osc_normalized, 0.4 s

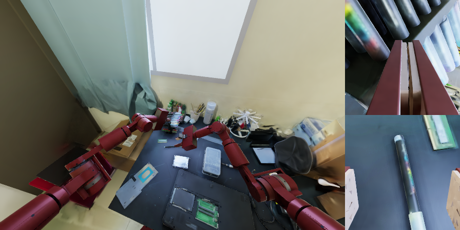R 563 -27 82, 15 71 -69, 99 -14 7, 45. L 721 33 137, 59 -54 -59, 43 -41 80, 0. Base. Camera 129 0 707, 75 1 -66, 1 -100 0

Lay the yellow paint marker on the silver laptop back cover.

[0.106, -0.062, -0.283, -0.006, 0.107, -0.002, -0.23, 0.000, 0.000, 0.000, 0.000, 0.000, 0.000, 1.00, 0.000, 0.000, 0.000]
